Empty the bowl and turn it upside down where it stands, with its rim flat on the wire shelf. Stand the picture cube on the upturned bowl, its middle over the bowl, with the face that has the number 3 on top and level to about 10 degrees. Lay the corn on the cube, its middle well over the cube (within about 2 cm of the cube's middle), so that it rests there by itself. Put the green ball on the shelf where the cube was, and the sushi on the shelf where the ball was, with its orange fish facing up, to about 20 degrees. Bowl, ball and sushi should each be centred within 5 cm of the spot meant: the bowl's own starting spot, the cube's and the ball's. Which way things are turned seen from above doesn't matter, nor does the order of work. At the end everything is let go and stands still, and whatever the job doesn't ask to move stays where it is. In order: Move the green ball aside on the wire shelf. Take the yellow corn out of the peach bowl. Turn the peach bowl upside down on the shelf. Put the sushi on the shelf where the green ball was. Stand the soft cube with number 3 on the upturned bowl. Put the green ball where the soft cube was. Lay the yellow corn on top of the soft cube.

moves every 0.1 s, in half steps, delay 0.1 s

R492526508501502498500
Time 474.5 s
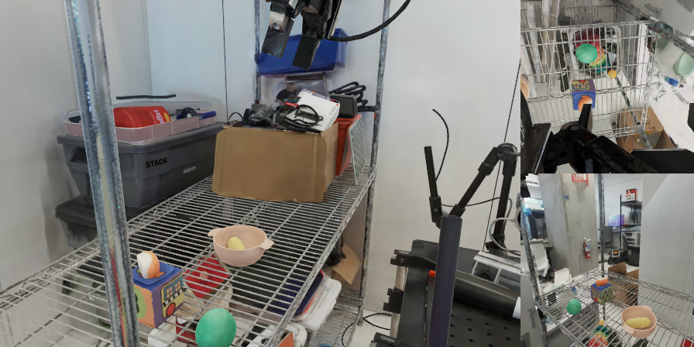C518 R510502367468595494459481411088e646421351

R483550516499504496500
R471576521500508494500
R462592525501512490500
R461592527501514490500
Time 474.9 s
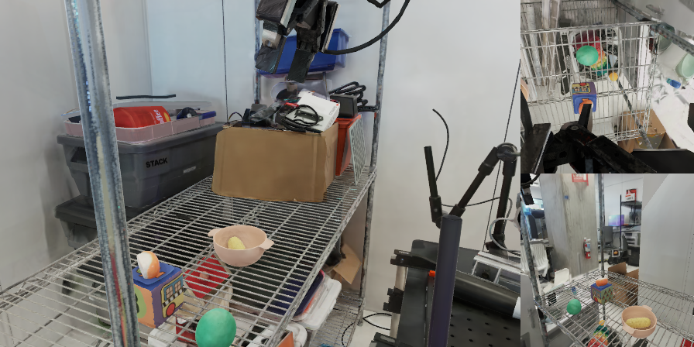C518 R507510369471595494457481412088e641421353

R462592525503514490500
R462588525503514490500
R464590523503514490500
R470568519502512492500
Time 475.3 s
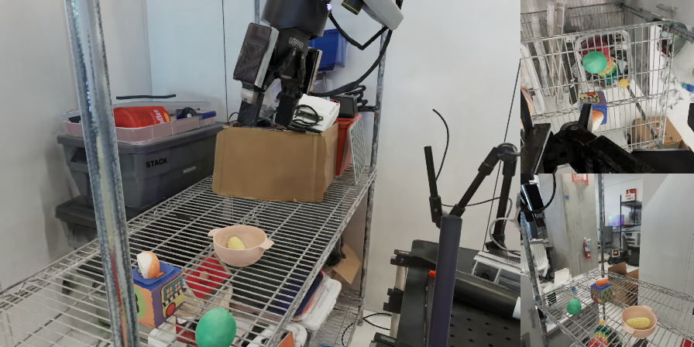C518 R503524372475597495451483415088e630421356

R469570521502512492500
R469574521503512490500
R467582522503512490500
R472568519502510492500
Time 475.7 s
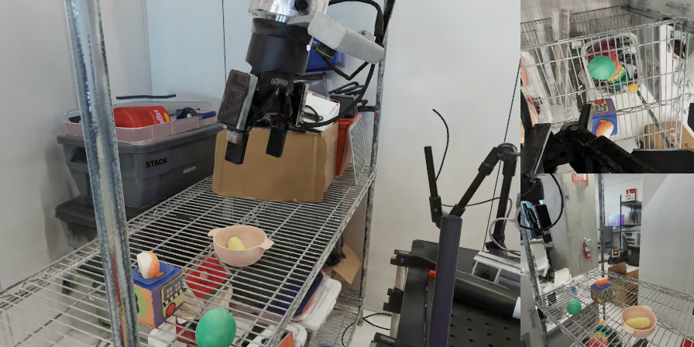C518 R500536374480598497446486417088e620423359

R469574521502512492500
R469576522502512492500
R466584524501514490500
R471570521500512492500
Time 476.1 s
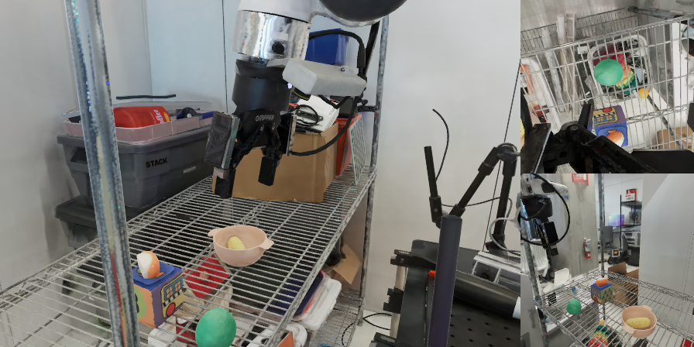C518 R497547376484599498441489420088e610426363

R469574522502512492500
R468578524502512492500
R466586524502512492500
R472572519502510492500
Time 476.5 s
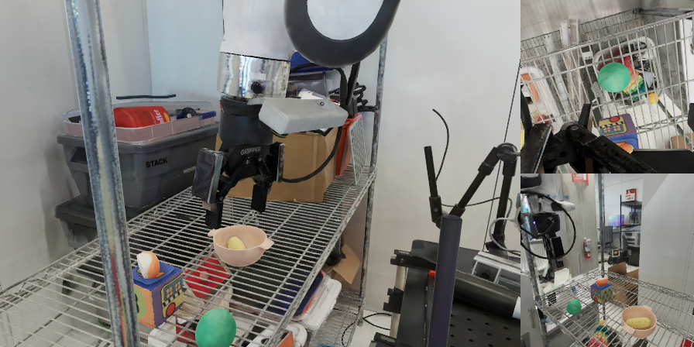C518 R494558378488599498437491423088e601430366

R469576521502512492500
R467580520502512492500
R465588521503512490500
R470574519504510493500
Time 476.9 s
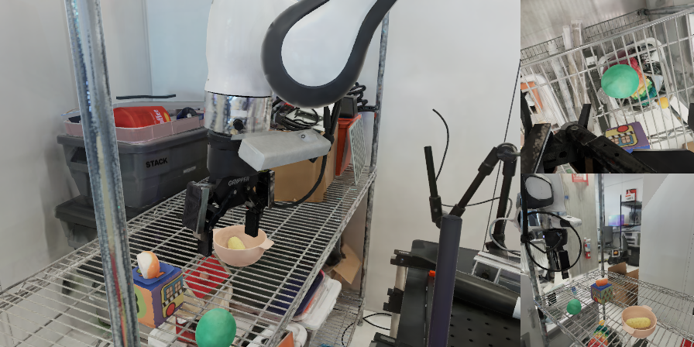C518 R491569380493600498433494426088e592437370

R472570517504510493500
R477562516504510495500
R479556517504510495500
R483550516504508495500
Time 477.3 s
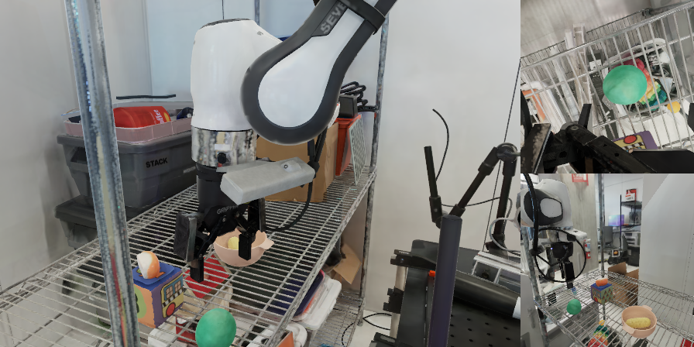C518 R488580382496600498430496429088e584443371

R486542515505506495500
R488534513505506495500
R489526509505506495500
R492522508505506497500
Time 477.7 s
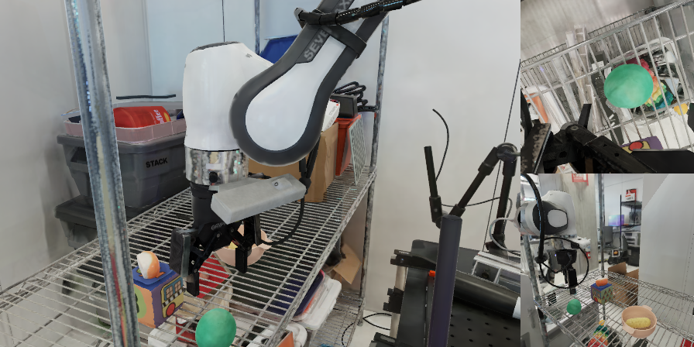C518 R486585383498600498428497431088e580447372

R496520507504504495500
R498520508504504495500
R498522508504504495500
R500516506504504495500
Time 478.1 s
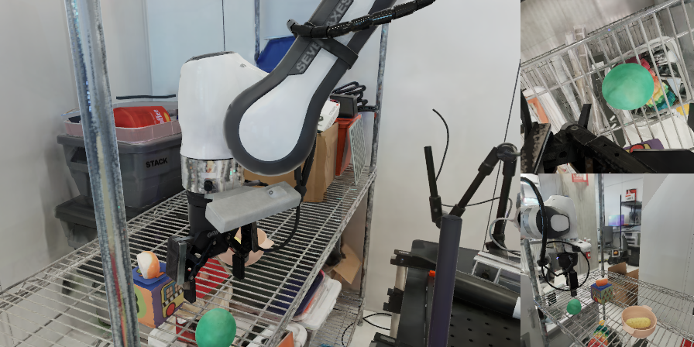C518 R485588383498600498427497432088e578449373

R502510507505504495500
R503504505505502495500
R503500505505502497500
R505500505
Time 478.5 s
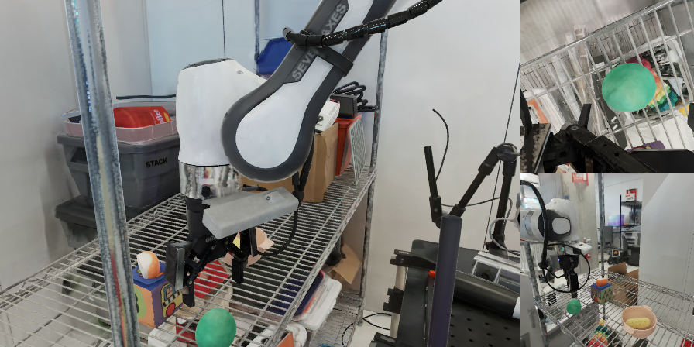C518 R485589383499600498426498432088e577450373

R505500505
R505500505
R506500502
R504500501
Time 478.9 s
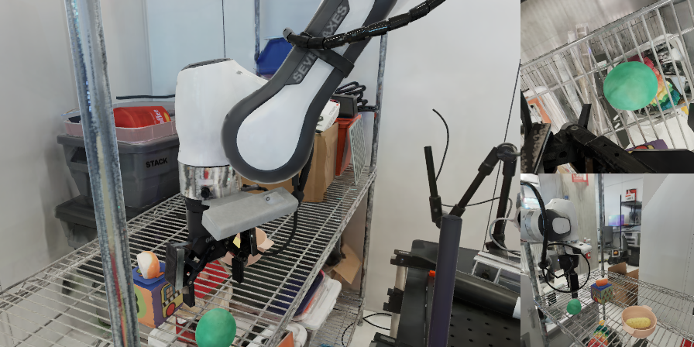C518 R485590384499600500426500433088e577450372

hold
hold
hold
hold
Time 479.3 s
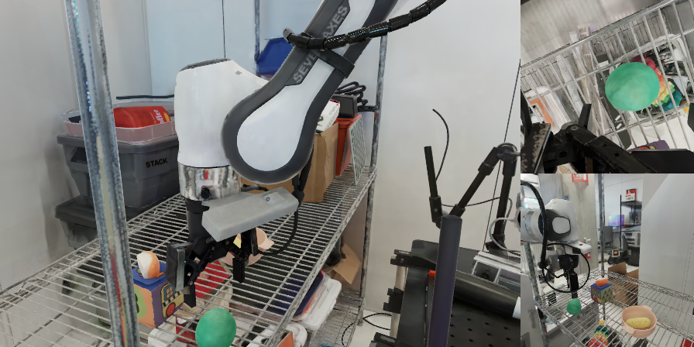C518 R485590384500600500426500433088e577451372

hold
R492510500
R484522500
R485546502
R489564503
R491560502
R489558501
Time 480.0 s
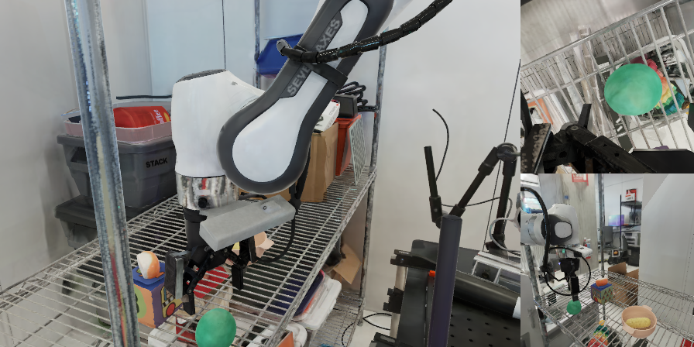C518 R485596384502600500426501433088e574454372

R487550501
R485544500
R485538500
R487530501
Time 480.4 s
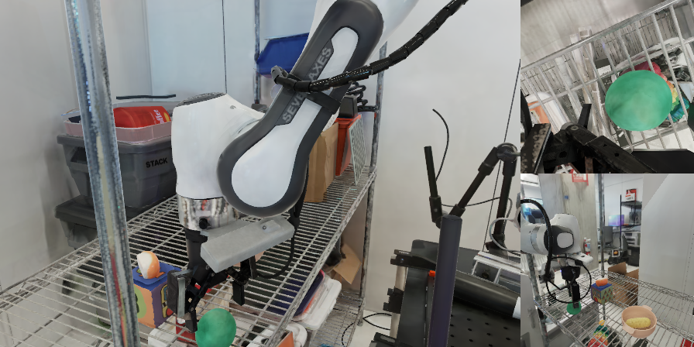C518 R485602384502600500426502433088e572458373

R490526499
R494522498
R497522497
R499522496
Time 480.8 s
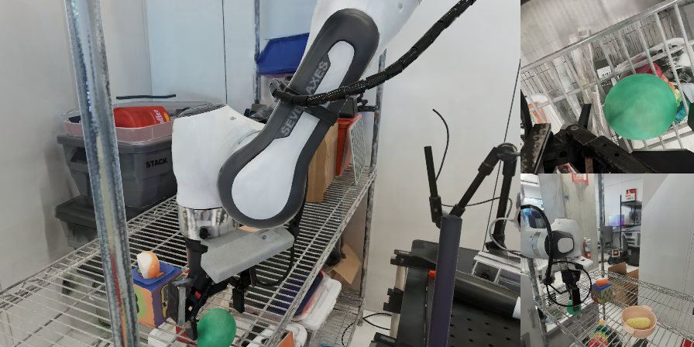C518 R485605384502600500426502433088e570460373

R501520496
R501516498
R501510498
R498506499
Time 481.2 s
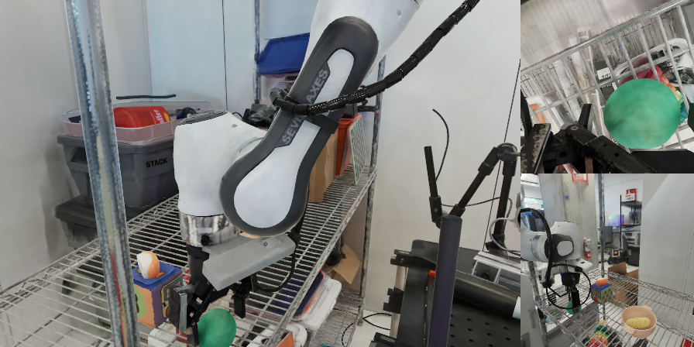C518 R486607384502600500426502433088e570461373

R498504499
R498504499501500504460
R498504499501500504460
R501504498501500504460
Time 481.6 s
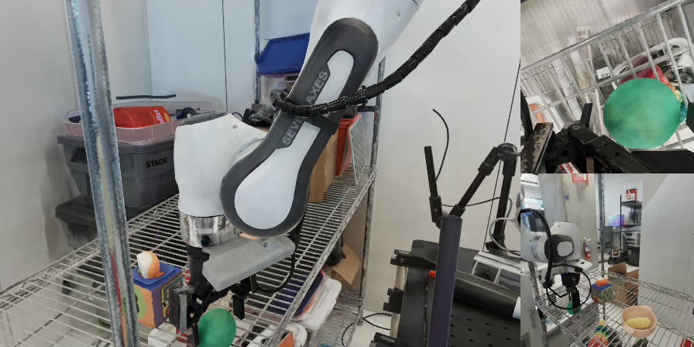C518 R485607384501600500426501433076e570461373

R502504499499500502460
R504502499500500500460
R504500499500500500460
R504500499500500500460
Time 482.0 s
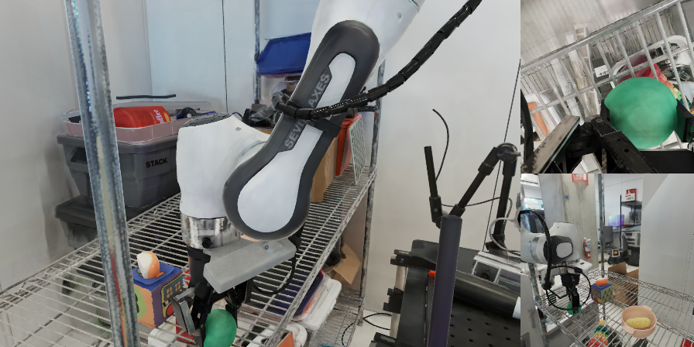C518 R485607384500600500426500433058e570461373

R504500499500500500460
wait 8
R509478498
R517458499
R523432515500504500490
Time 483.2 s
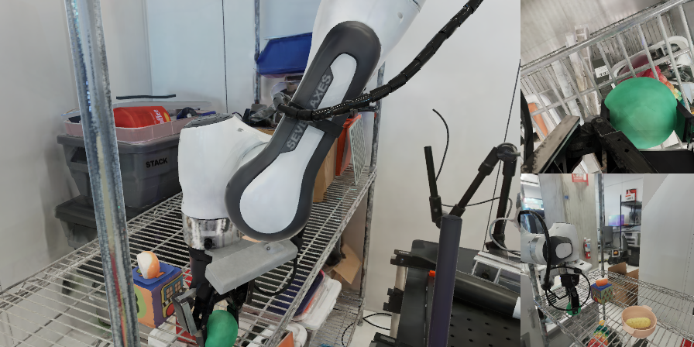C518 R486607383500600500426500433058e571460373

R527412530500506500490
R535400562498510499490
R547398584497514497490
R551412591497514497490
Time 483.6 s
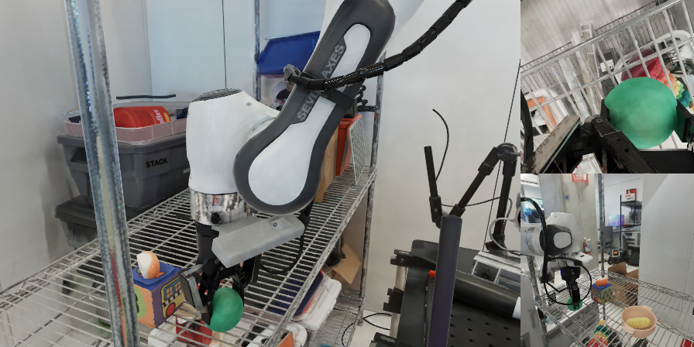C518 R489596391499600502423501436058e576453374

R552428589494512498490
R547444571494508498490
R544456566492508498490
R541462568492508498490
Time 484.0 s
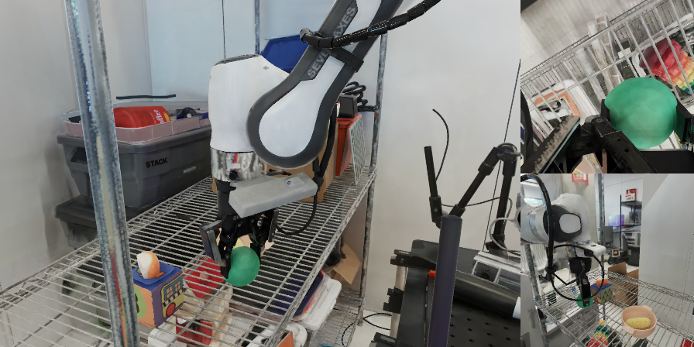C518 R496588405500600504419502442058e582446377

R538466565492506500490
R536470570492506500490
R537474575492506500490
R534476572492506500490
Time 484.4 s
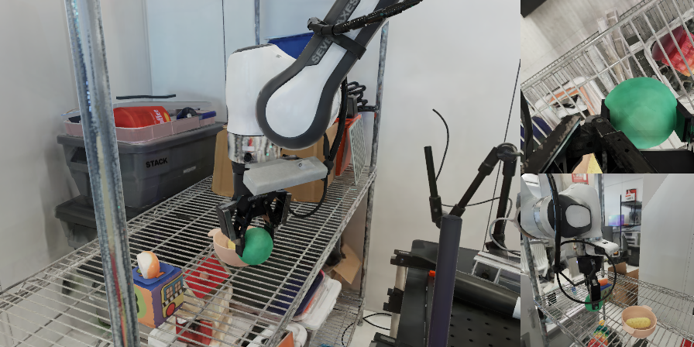C518 R502585417500600503415502447058e586444380

R527488576494504500490
R518496578494504500490
R512506582494504500490
R511508586491506502490
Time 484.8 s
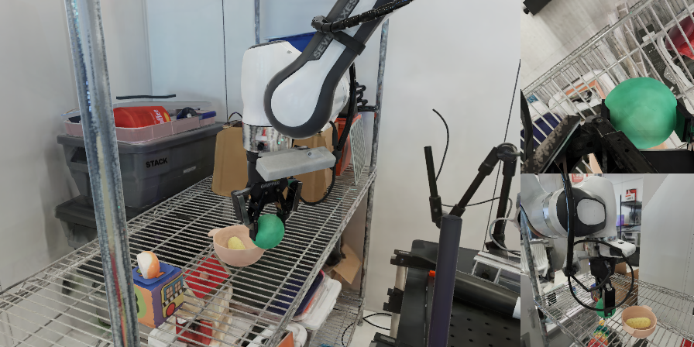C518 R508584429501600504413502451057e588444384

R513512589491506502490
R513516587491506502490
R511522588494506500490
R509526588494506500490
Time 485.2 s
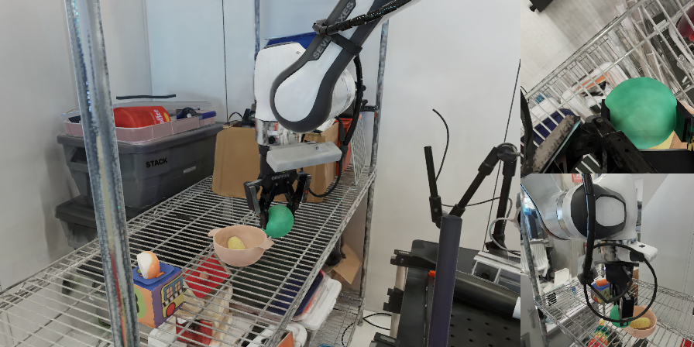C518 R513585442501600503411502455057e589446389

R505530587493506502490
R507536587491506502490
R509542588491506502490
R510544584491504502490
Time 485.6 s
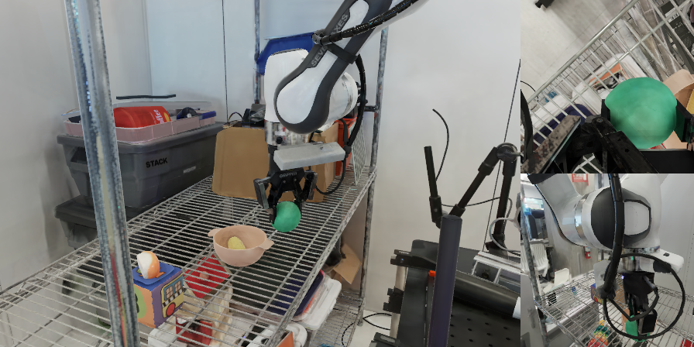C518 R518589454501600503408503460057e589449394

R507554579493504502490
R503558571493504502490
R499558562493504504490
R489548547493502504490
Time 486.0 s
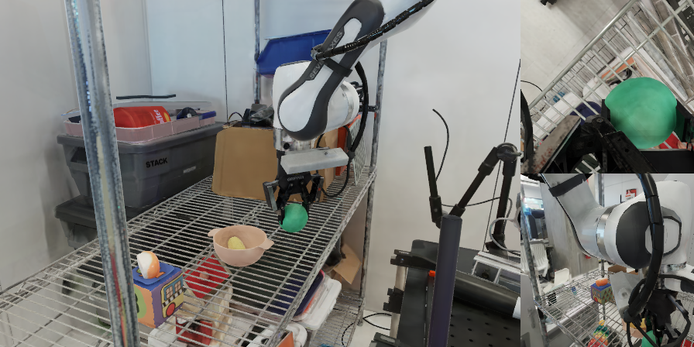C518 R523595464503600503407503464057e588455399

R485546537495500505490
R481542530495498505490
R478540525494498507490
R479538523496498507490
